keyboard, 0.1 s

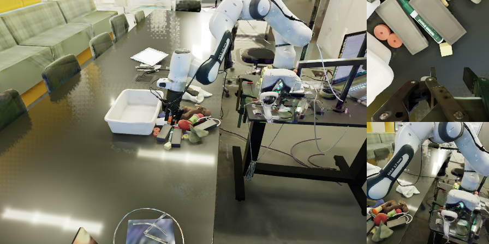R -66 682 976, -19 97 -16, 65 1 -76, 45. Camera 833, 0 58 82, 100 0 0

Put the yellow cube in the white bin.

> a2 f19 s5 q4
